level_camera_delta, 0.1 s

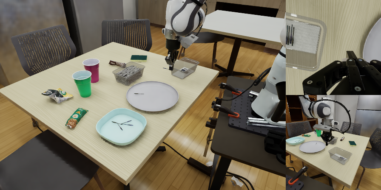R 152 493 954, 1 100 -1, -50 -1 -86, 1. Camera 583, 0 58 82, 100 1 0

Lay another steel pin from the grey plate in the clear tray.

R537486528502508501499
